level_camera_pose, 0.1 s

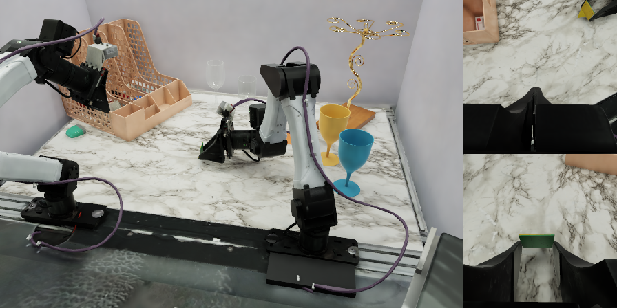R -78 649 975, -98 11 15, 15 1 99, 39. L -323 467 906, 50 64 58, 77 -1 -64, 0. Camera 687, 0 56 83, 100 0 0
R480662494402511515515501599039 L419617477550564558577499436000

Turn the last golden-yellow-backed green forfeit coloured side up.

R482663494402512517517503598034 L419617477550564558577498436000
